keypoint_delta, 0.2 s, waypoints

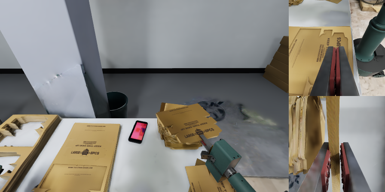R 249 494 371, -31 2 95, 0 -100 2, 8. L -400 487 152, 84 55 3, 3 0 -100, 0. Base. Camera 682, 0 58 81, 100 0 0

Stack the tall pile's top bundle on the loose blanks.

R499500500500492499500509499 L500500500500500500500500500 B500500500
